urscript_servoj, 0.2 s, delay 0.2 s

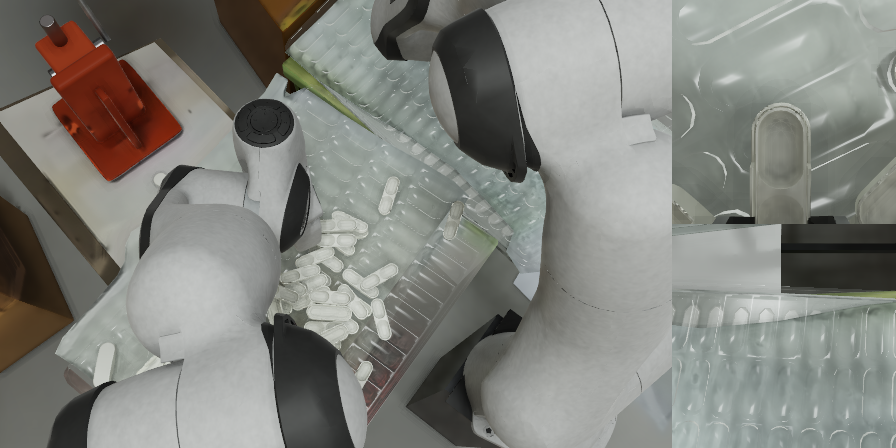R joints -15 21 -26 -136 21 154 -98, 359 -555 157, -1 0 -100, 99 -10 -1, 31. L joints -28 41 -15 -111 20 151 103, 436 -220 100, 1 -2 -100, -90 43 -2, 20. Camera 154 11 1088, 19 -24 -95, -79 -61 0
servoj([-0.2599, 0.3747, -0.4572, -2.3822, 0.3732, 2.6915, -1.7112]) # right
rq_move(152) # right
servoj([-0.4945, 0.7170, -0.2691, -1.9441, 0.3539, 2.6394, 1.7939]) # left
rq_move(188) # left

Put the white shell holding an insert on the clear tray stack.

rq_move(146) # right
servoj([-0.4885, 0.6913, -0.2772, -1.9554, 0.3438, 2.6244, 1.7995]) # left
rq_move(146) # left
